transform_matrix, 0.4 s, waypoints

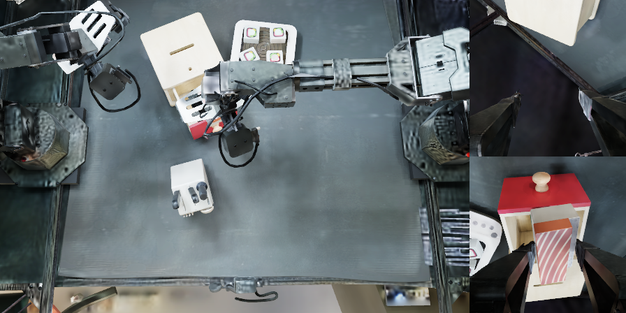R 36 70 165, 17 19 -97, -41 91 11, 36. L 164 247 248, 57 -32 -76, -36 73 -58, 52. Camera -282 14 964, 26 1 -97, -1 -100 -1
right matrix: -0.898 -0.406 0.167 0.036 -0.374 0.907 0.195 0.070 -0.230 0.113 -0.967 0.165; gripper: 0.036
left matrix: -0.736 -0.360 0.574 0.164 -0.604 0.732 -0.315 0.247 -0.307 -0.578 -0.756 0.248; gripper: 0.052

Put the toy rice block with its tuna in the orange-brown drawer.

right matrix: -0.895 -0.409 0.177 0.066 -0.381 0.908 0.173 0.082 -0.231 0.087 -0.969 0.151; gripper: 0.031
left matrix: -0.737 -0.358 0.574 0.164 -0.602 0.733 -0.316 0.247 -0.307 -0.579 -0.756 0.248
